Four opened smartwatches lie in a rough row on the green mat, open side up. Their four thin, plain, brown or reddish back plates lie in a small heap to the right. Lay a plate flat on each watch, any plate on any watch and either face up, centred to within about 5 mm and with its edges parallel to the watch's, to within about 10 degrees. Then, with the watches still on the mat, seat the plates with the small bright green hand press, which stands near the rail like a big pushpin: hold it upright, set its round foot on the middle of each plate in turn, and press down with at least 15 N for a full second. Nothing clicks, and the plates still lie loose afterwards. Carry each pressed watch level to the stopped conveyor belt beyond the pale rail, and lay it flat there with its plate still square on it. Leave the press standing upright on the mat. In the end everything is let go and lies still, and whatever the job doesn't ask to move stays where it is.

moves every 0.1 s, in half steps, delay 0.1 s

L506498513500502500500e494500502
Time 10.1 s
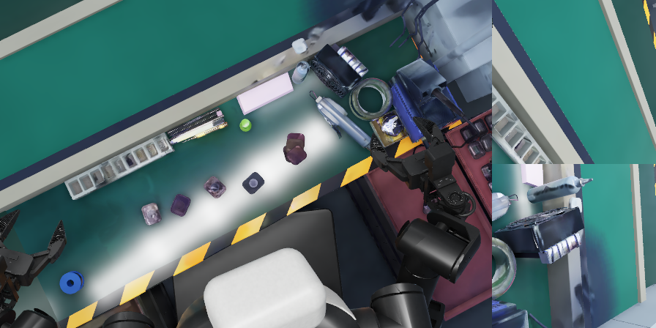C588 R578805285470558575593500538093e579795166 L385805235519558579597500477092e433786131

L529492545503508500500e476498507
L565484586504516502500e451496514
L607484611502524503500e430490522
L646494610500532503500e416484530
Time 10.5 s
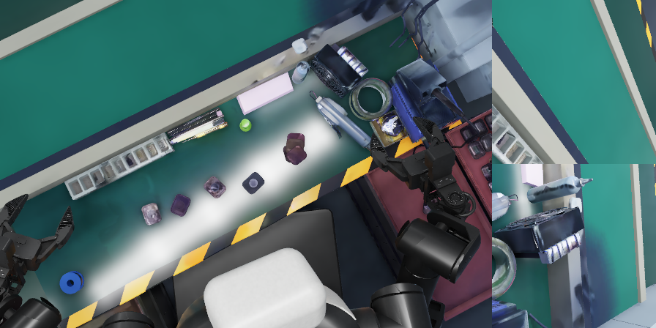C588 R578805285470558575593500538093e579795166 L399803251526557578595501467092e424784134

L674512588492536503500e410478536
L685534549485538506500e408474540
L683550506478538510500e414468541
L664562469475536513500e423466539
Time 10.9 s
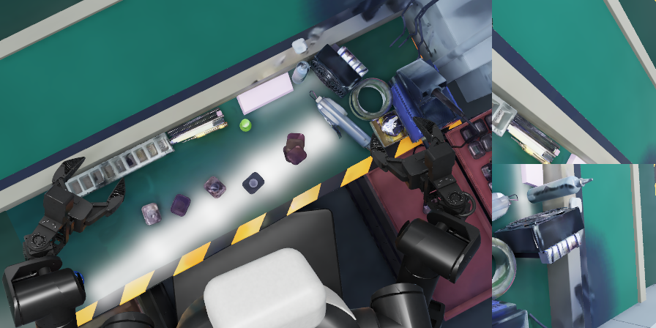C588 R578805285470558575593500538093e579795166 L433811259539567563585501447092e408779140

L633562446476532514500e436468535
L592554440480526514500e454472525
L554534455487518509500e471482515
L522514480495508503500e487492506
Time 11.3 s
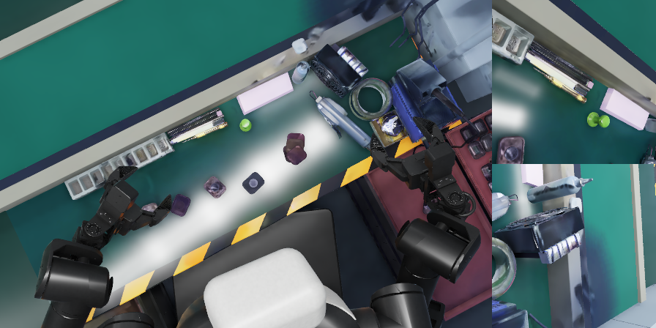C588 R578805285470558575593500538093e579795166 L448819250542576549576499435092e400775145

L505502497
hold
hold
hold
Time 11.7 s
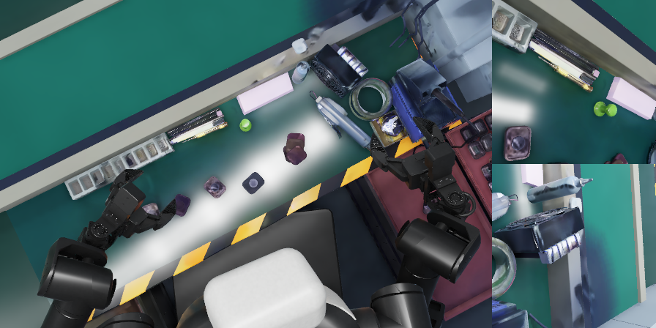C588 R578805285470558575593500538093e579795166 L449820250542577548576500435092e399775146

L504500502e501502504
L516502509499500496500e504510512
L533506516499500491500e508518521
L549512524499500488500e511526534
L568514531499504484500e515532546
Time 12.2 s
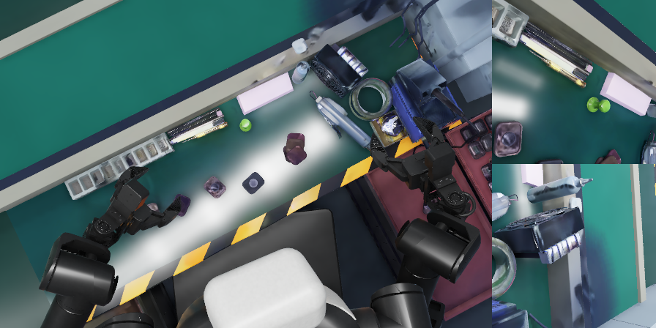C588 R578805285470558575593500538093e579795166 L457821253547574548575495434092e401778151

L585514534497506482500e518536558
L600512538496508481500e522538573
L614508537495512482500e522536584
L622506534494514485500e525532595
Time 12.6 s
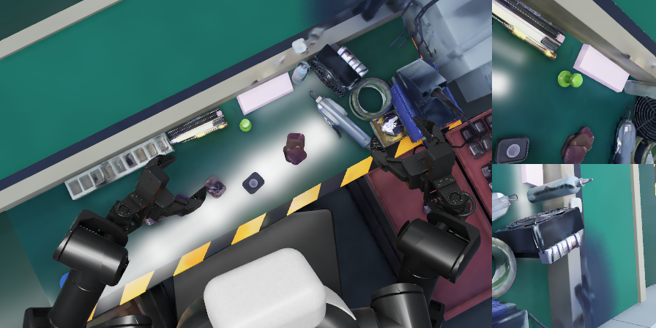C588 R578805285470558575593500538093e579795166 L477823260559569542569484430092e404784165

L629504527496518488500e525524602
L630506519495522493500e527516608
L627506511494524499500e528506617
L617510503495526503500e529494619
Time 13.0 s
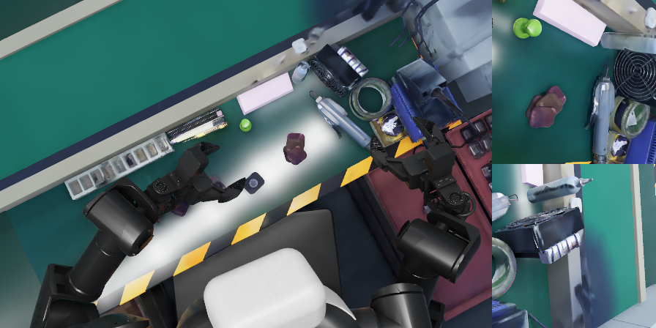C588 R578805285470558575593500538093e579795166 L502824263567568531558479421092e409786186

L601516498497528510500e527482615
L583524493497526517500e527472613
L563528492500524522500e527464608
L540536494501522526500e524456598
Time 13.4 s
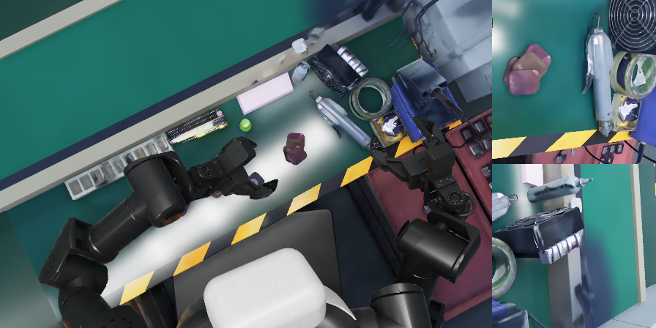C588 R578805285470558575593500538093e579795166 L517829262563576519546484413092e414781207

L517538500502520528500e523452589
L500538507503516529500e521450578
L485536510505512531500e518450568
L478532513505510528500e517454556
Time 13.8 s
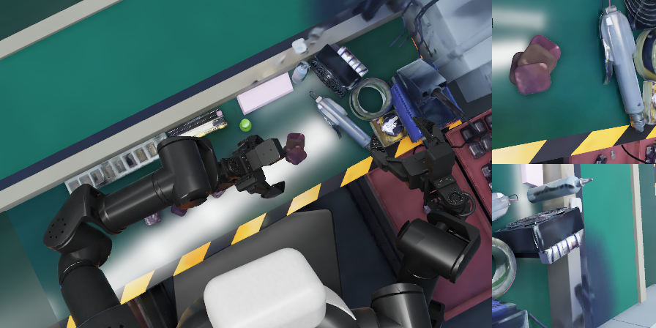C588 R578805285470558575593500538093e579795166 L517835262550585515540492409092e417774220

L475526517506508523500e513462542
L476518514504506517500e508472529
L486510508502502510500e505482518
L495504503e504492509
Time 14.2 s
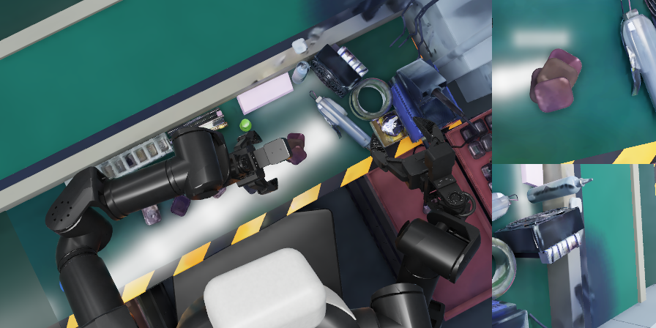C588 R578805285470558575593500538093e579795166 L513839265540590516537500407092e419768227

hold
hold
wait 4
L504502502e501500502
L516508506504498499500e508504501
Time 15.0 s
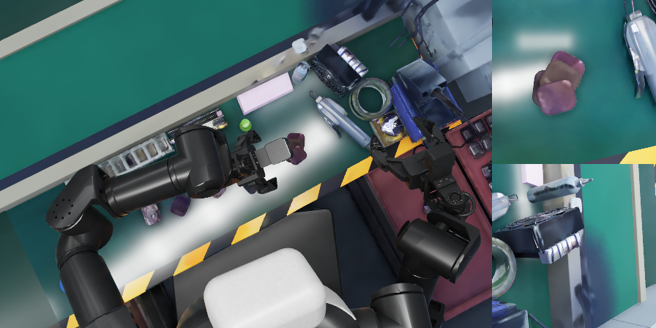C588 R578805285470558575593500538093e579795166 L513839265540590516537500407092e420768228

L533512509510494498500e517510500
L545518505515492497500e523516498
L553522502515490497500e532522497
L554524501516486499500e537524496
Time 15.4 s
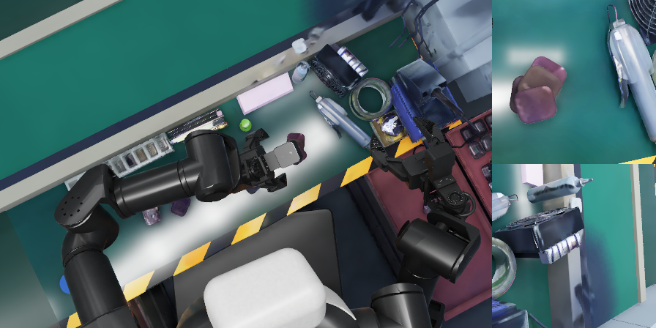C588 R578805285470558575593500538093e579795166 L521842268540587528543510410092e424770228

L554522501519482499500e541524496
L548520496517482500500e540524494
L539518492514482500500e539524492
L529514492513482501500e533520491
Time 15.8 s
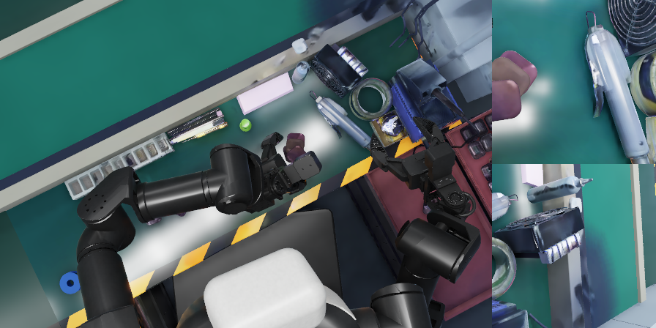C588 R578805285470558575593500538093e579795166 L530845270534581547556522421092e432775227

L519514489511482502500e530518494
L514510488508486501500e525514494
L508508490504492502500e517508496
L504504495e508504497
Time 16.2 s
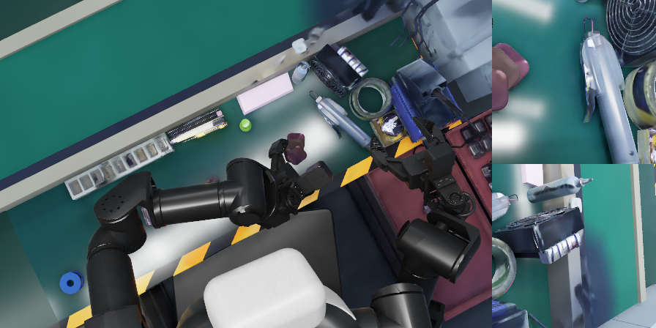C588 R578805285470558575593500538093e579795166 L533846269529579554562527427092e436777226

hold
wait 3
L503500500e500500500
L507498503502504499500e500498503
L516496506502508496500e499494506
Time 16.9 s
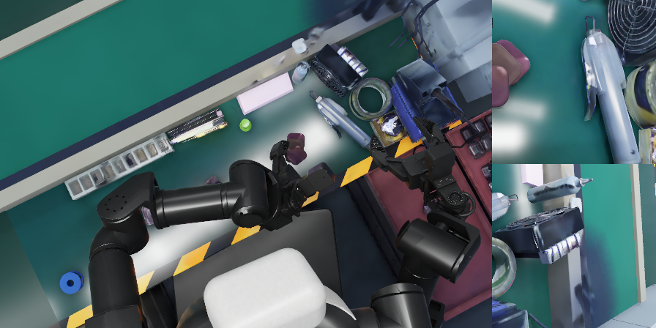C588 R578805285470558575593500538093e579795166 L533846269529579554562527427092e437777226

L524494510503510493500e500490510
L531492513504514492500e502488513
L535492515505518494500e503484515
L542490515505520494500e507482517
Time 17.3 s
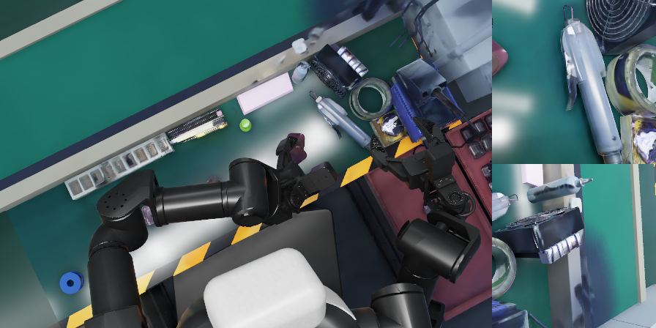C588 R578805285470558575593500538093e579795166 L541845271540576552555526420092e437774228

L546486514507524493500e508480519
L550484512507528493500e505478521
L547484508508532494500e505476521
L548484506507534495500e506474523
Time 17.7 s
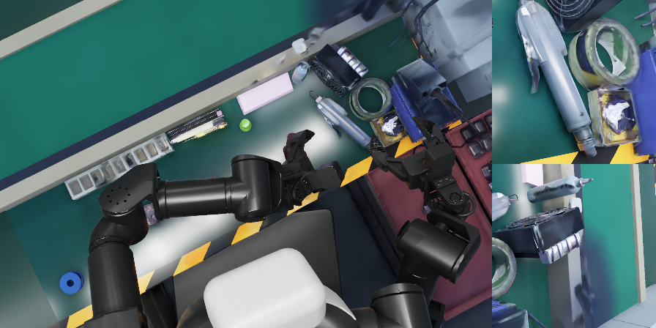C588 R578805285470558575593500538093e579795166 L551841273554571545538527412092e439770232

L543486499506538498500e506472523
L538488495508540501500e506470523
L531492488509542506500e508468521
L522496482509546509500e508466521
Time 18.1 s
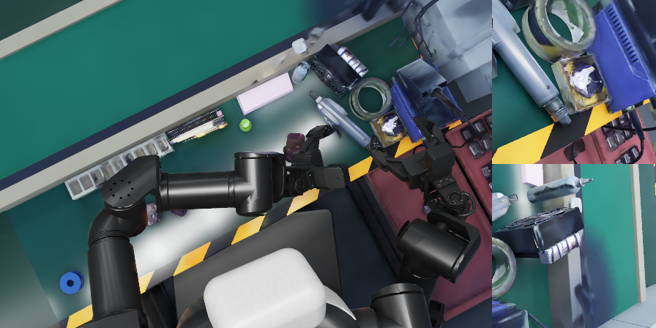C588 R578805285470558575593500538093e579795166 L559839270565570531510532406092e440764236

L512500482508546511500e505466521
L497506482509546516500e507466520
L486512480508544521500e508466519
L475516481507544524500e508466519
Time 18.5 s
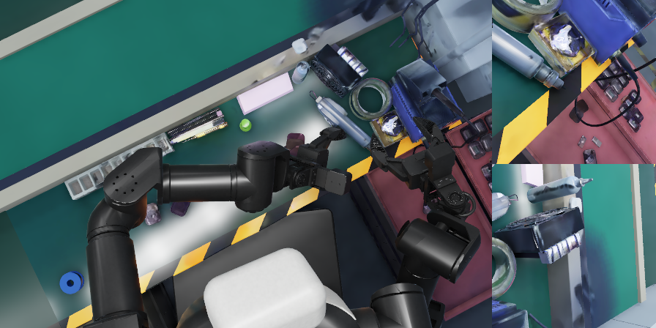C588 R578805285470558575593500538093e579795166 L558840266563576513475535410092e441758240

L465516485507542527500e507466517
L453520492508538529500e506468515
L446518496509536530500e506468513
L438518499507532531500e506470513
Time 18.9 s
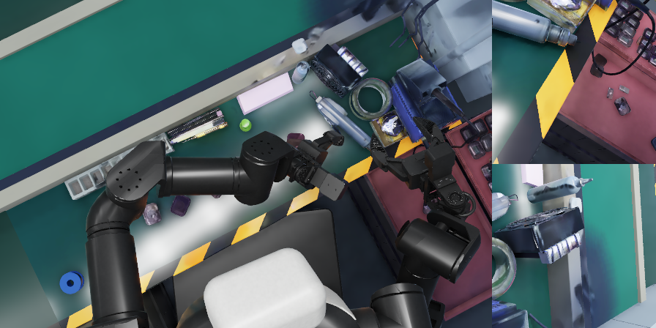C588 R578805285470558575593500538093e579795166 L550844263550586502448532421092e442753242

L437514508507528531500e505472511
L436512510506526530500e506476508
L440510512505522528500e505478507
L446506513504516524500e505480507
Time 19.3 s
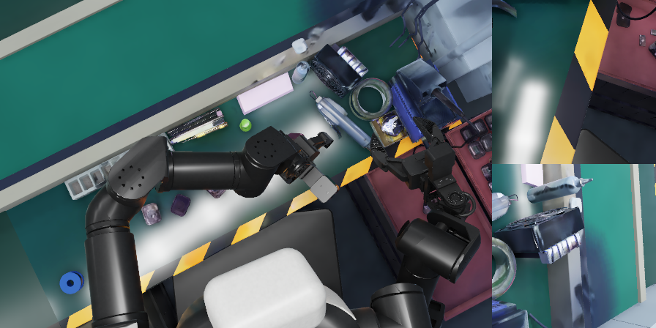C588 R578805285470558575593500538093e579795166 L538846265531595498429522433092e443748244

L456504514504512519500e503484505
L465502510503510515500e502488503
L480502507504506509500e501494502
L492500503e501496502
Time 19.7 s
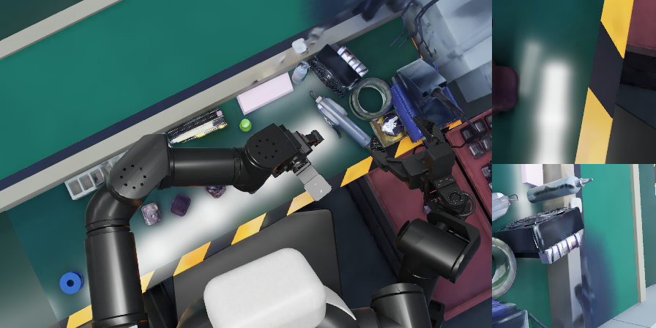C588 R578805285470558575593500538093e579795166 L531847267521598499423516439092e444745245

hold
hold
L498500497
L498500497
hold
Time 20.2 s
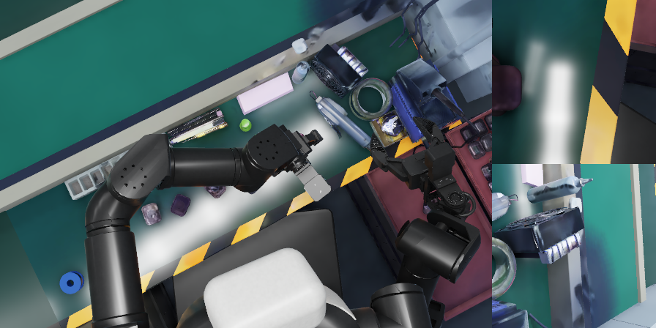C588 R578805285470558575593500538093e579795166 L531846267520598499422515439092e444745245

hold
hold
L498510501500500500464
L498520504500500500464
L498524504502500499468
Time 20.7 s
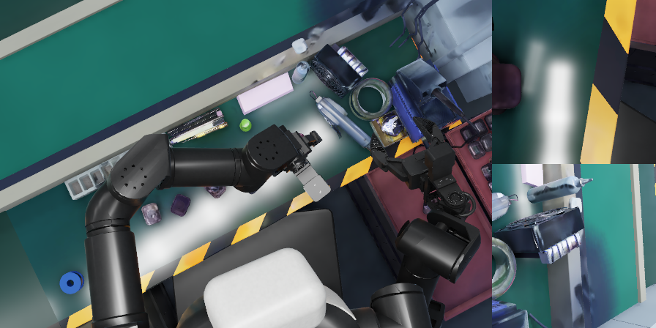C588 R578805285470558575593500538093e579795166 L530849267520598499422516439067e444747245

L500522503502498499483e496530491
L500518503e495532489
L500512503
L500510507
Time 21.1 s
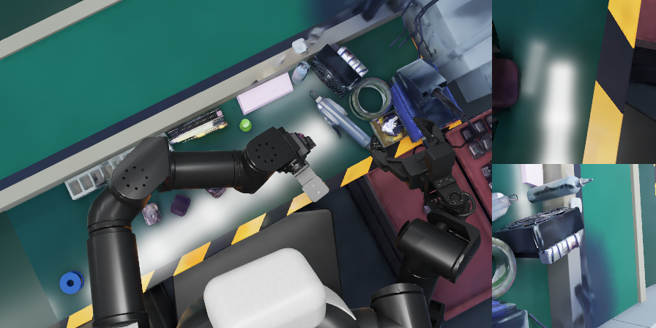C588 R578805285470558575593500538093e579795166 L530852267520598500422516439057e444750244

L499512506
L501510504
L501506502500500500469e497520492
L503504500500502500469e495518493
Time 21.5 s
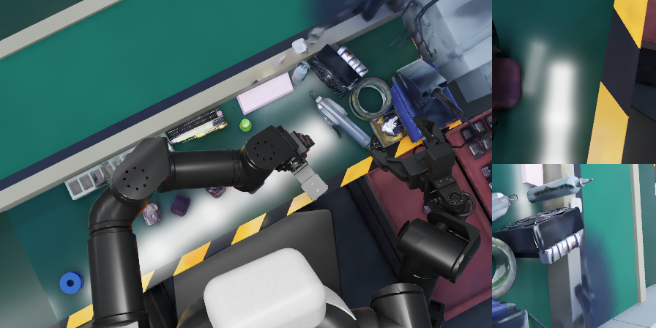C588 R578805285470558575593500538093e579795166 L530853268520598500422516439051e444752243

L502502499499500498476
L500500503499498498484
L500500503499498498484
L500502503500500500484
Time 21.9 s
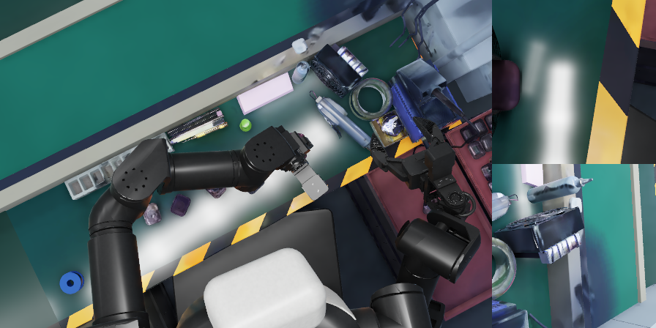C588 R578805285470558575593500538093e579795166 L530853268520598499422516439042e444753242

L500490500
L499478498
L497470500
L497468502
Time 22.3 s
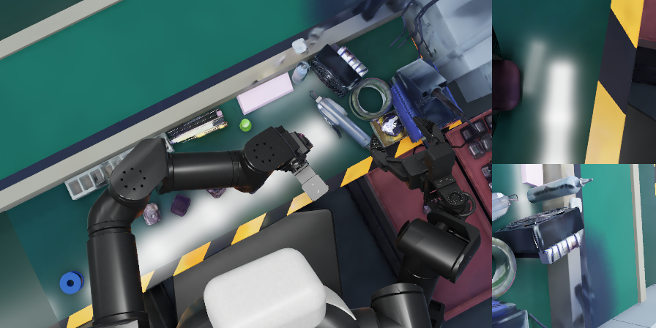C588 R578805285470558575593500538093e579795166 L530850267520598499422516439042e443752243

L497480502e486502498
L500490500e490508497
hold
hold
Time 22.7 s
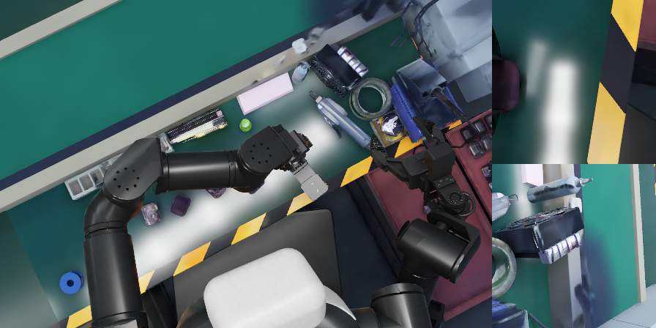C588 R578805285470558575593500538093e579795166 L530848268520598500422516439042e441752243

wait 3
L502500499499498498490e496502498
L504500495498496494490e492502499
L510502490494490487490e483502497
L512500486490486482490e478504496
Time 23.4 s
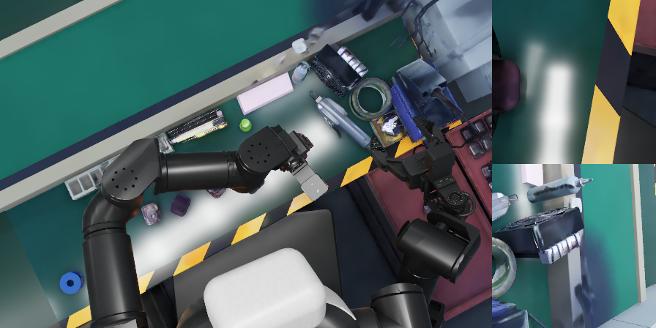C588 R578805285470558575593500538093e579795166 L531848266525597498425518436042e439753242

L512498486490480478490e471506493
L514496485488476476490e464508491
L511494485486472473490e462508488
L512488489485466471490e455508485
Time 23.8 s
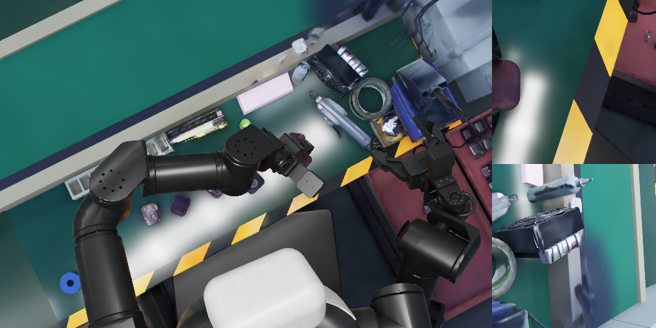C588 R578805285470558575593500538093e579795166 L534847263542591496441524423042e433754240

L502486496485460471490e451508483
L497484500484456474490e449508480
L485486506484452477490e448508478
L475486510485448479490e446506475
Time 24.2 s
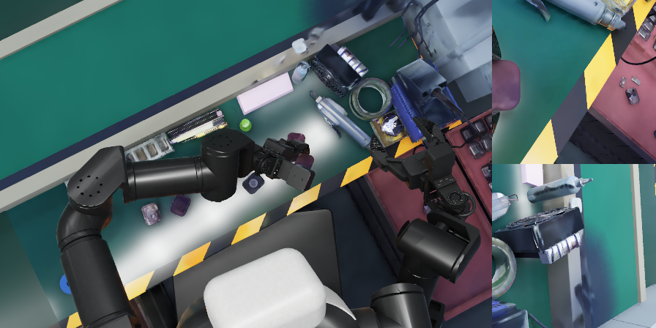C588 R578805285470558575593500538093e579795166 L534844263559581502473522406042e423755236

L460490513486446483490e443504471
L449494511485446486490e444504469
L438498509484446491490e447502466
L427504504483446497490e449502465
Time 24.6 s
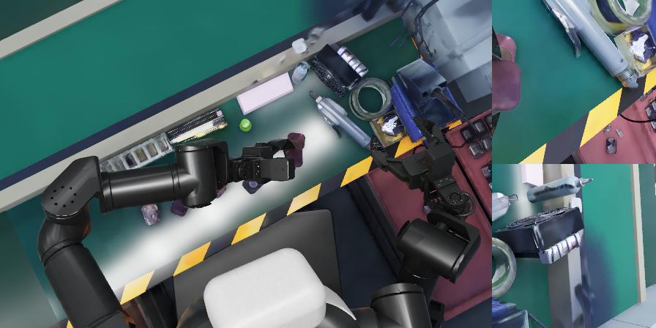C588 R578805285470558575593500538093e579795166 L525843266563576518514513402042e412756231

L421506499486450500490e452500466
L415510491486452505490e453498464
L411512481484454509490e456498465
L414510475485460510490e460496464
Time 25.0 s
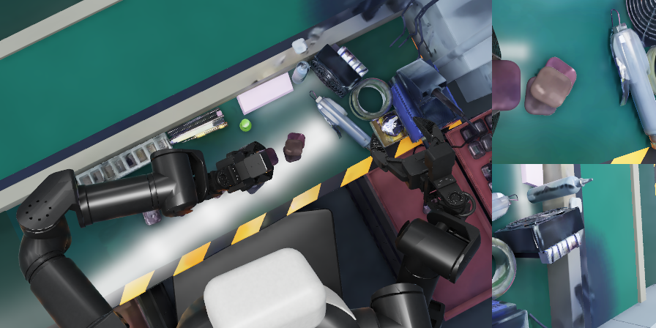C588 R578805285470558575593500538093e579795166 L506845264549581531550503414042e402755223

L417508472486464512490e463494468
L422508469486468512490e468494469
L430506466488474511490e471494472
L438504468488478511490e476494476
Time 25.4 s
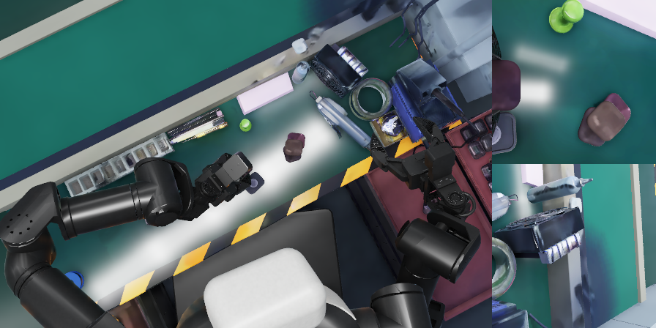C588 R578805285470558575593500538093e579795166 L490846258535588532568500426042e396754217

L452502473490484510490e482496481
L467500481495490506490e488498486
L480500489498494504490e491498491
L491500494e498500497
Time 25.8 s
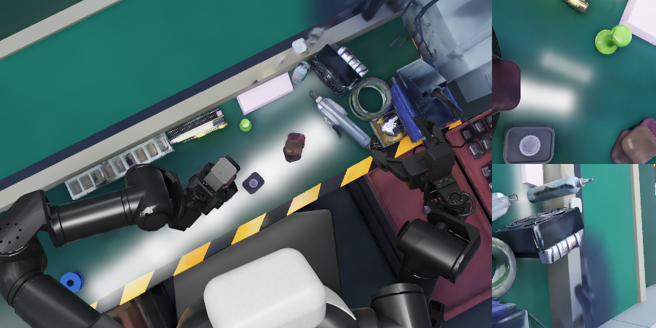C588 R578805285470558575593500538093e579795166 L484847254529590531572500431042e394754215

hold
hold
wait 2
L491504491
L486508483
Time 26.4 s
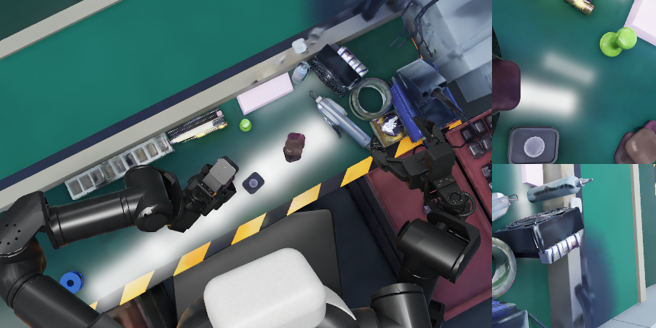C588 R578805285470558575593500538093e579795166 L483847253529590532573501431042e393754213

L487508485
L489508484
L486508483
L485510479
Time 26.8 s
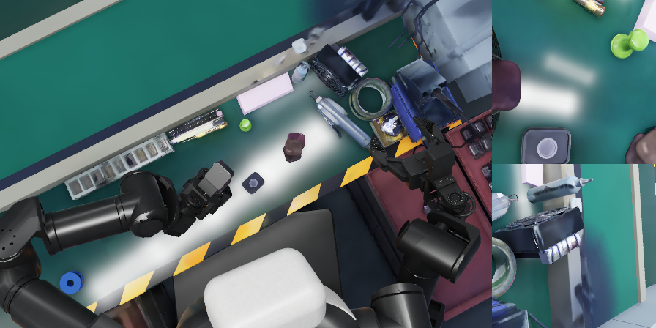C588 R578805285470558575593500538093e579795166 L481848251529590532573501431042e391753211

L486510480
L494506487
L493508490
L493508490
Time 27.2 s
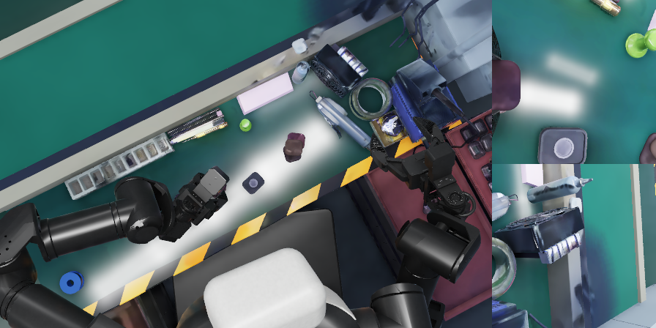C588 R578805285470558575593500538093e579795166 L478850248529590532573501431042e389753208

L492508489
L497510492
L500514497
L500512497
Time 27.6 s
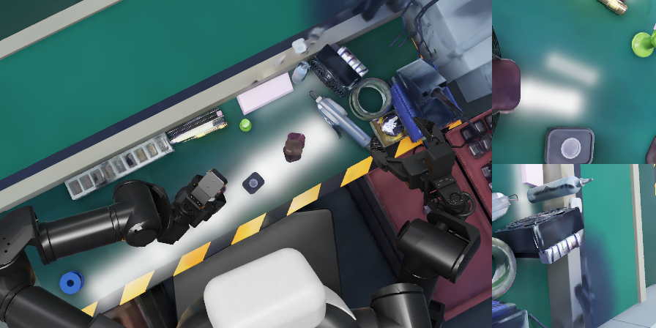C588 R578805285470558575593500538093e579795166 L478851247529590531573501431042e388753207

L500508500500500500514
L502504499500500500513
L502502499500500500511
L502502499500500500505
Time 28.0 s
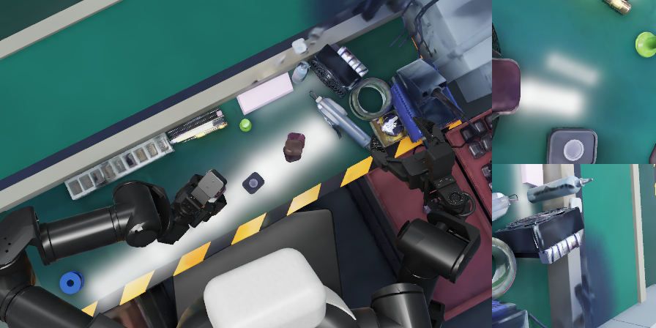C588 R578805285470558575593500538093e579795166 L477852247529590532573501431053e389754207

hold
hold
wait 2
L501488502
L501476502
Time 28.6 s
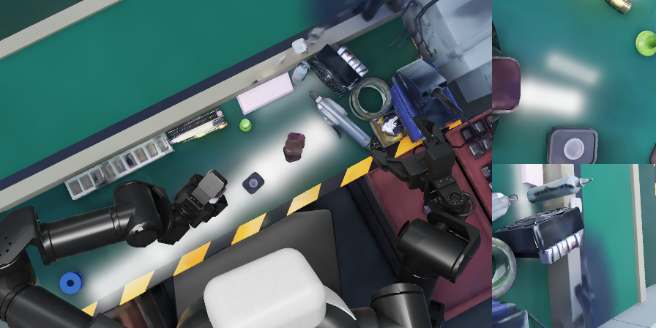C588 R578805285470558575593500538093e579795166 L478852247529591531573501431054e389754207

L502478503
L502478506
L502476503
L502480506
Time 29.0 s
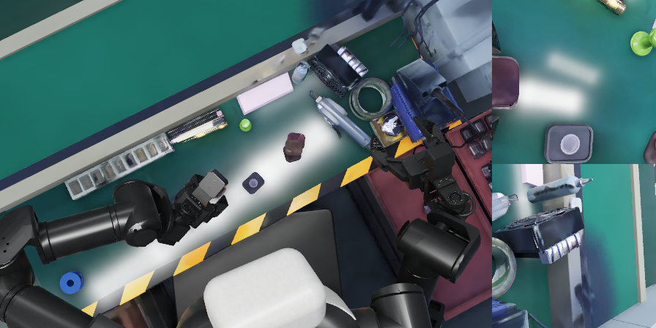C588 R578805285470558575593500538093e579795166 L478848247529591531573500431054e388753208

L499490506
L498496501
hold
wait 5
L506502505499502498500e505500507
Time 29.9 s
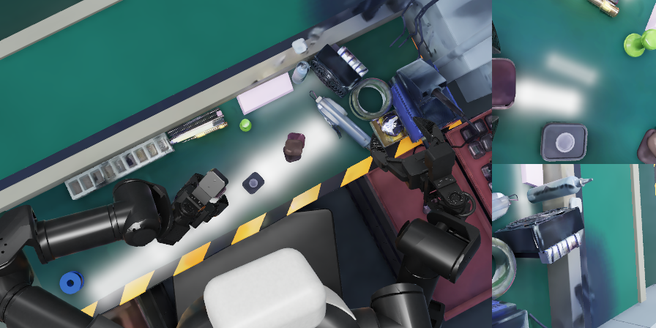C588 R578805285470558575593500538093e579795166 L478846247529590531573501431054e389752209

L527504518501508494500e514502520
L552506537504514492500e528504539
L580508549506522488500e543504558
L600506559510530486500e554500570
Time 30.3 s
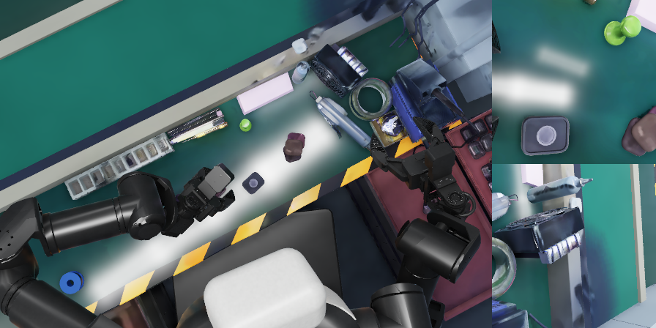C588 R578805285470558575593500538093e579795166 L491847255540587530563498423054e395752217

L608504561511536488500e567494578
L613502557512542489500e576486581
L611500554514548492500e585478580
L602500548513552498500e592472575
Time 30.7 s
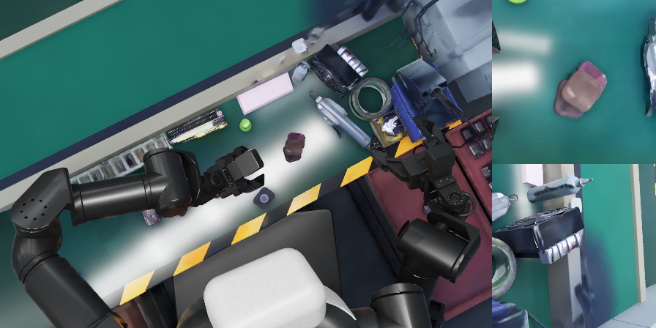C588 R578805285470558575593500538093e579795166 L511846265553581523540500408054e407750229

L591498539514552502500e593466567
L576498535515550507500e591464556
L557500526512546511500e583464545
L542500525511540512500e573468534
